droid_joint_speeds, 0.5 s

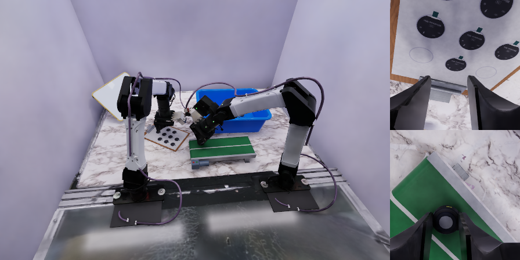R joints 57 99 66 -23 4 6, 225 32 72, 35 43 -83, 77 -64 -1, 29. L joints -17 115 85 -59 0 83, 369 236 41, 1 0 -100, -99 17 -1, 40. Camera -386 112 710, 73 -6 -68, -8 -100 0

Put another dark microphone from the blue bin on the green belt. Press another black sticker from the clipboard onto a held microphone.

[0.01, 0.00, 0.00, 0.01, 0.00, -0.01, 0.83, 0.00, 0.00, 0.00, 0.00, -0.01, 0.00, 0.56]
